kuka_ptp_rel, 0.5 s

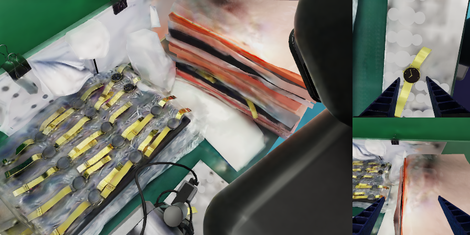R joints 75 -79 -109 -139 -113 48 -76, 343 -314 490, 79 23 -58, 29 -96 2, 103. L joints -19 61 -66 -140 25 69 78, 143 131 41, 10 -28 -95, -93 -36 1, 52. Camera 80 179 775, 40 -29 -87, -59 -81 0

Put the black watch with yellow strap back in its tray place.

L: PTP_REL {A1 0.48, A2 -0.96, A3 -0.79, A4 2.91, A5 -0.96, A6 -2.00, A7 0.79}
